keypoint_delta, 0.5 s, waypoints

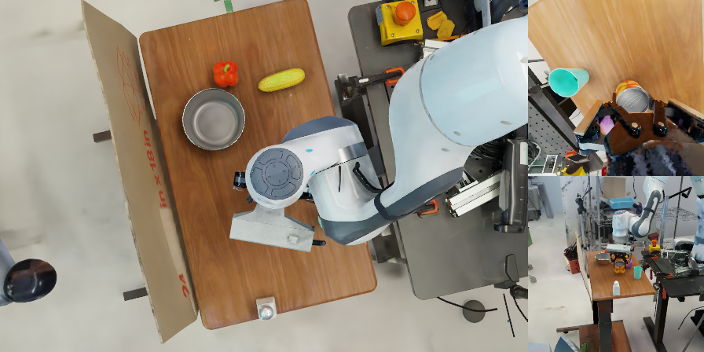R 19 1117 54, 0 100 -1, -99 0 15, 65. Camera 1156, 0 100 7, 100 0 0

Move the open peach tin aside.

R532492370462499509540499497
